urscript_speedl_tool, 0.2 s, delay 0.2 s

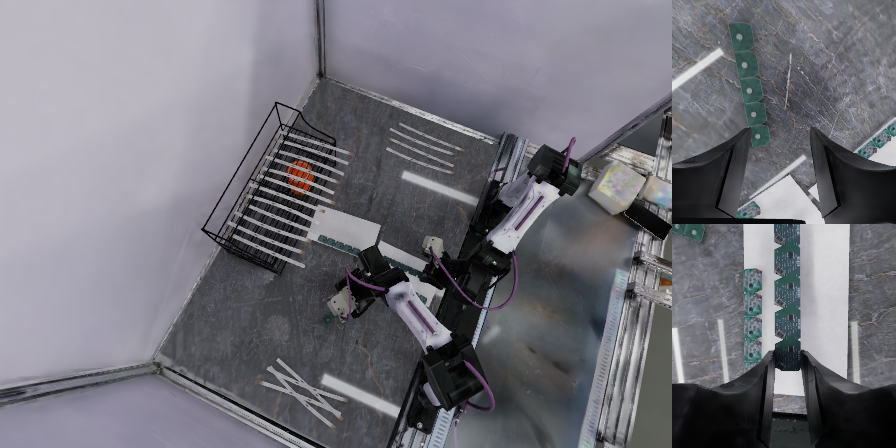R 269 1075 189, -70 69 18, 44 22 87, 23. L 44 1076 135, -61 78 -16, -51 -23 83, 55. Camera 1142, 1 95 31, 100 -1 0

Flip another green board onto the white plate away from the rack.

speedl(in_tool([-0.013, -0.004, -0.001, -0.08, 0.03, -0.10]), a=5) # right
rq_move(255) # right
speedl(in_tool([0.004, 0.000, 0.032, 0.21, 0.19, 0.10]), a=5) # left
rq_move(79) # left
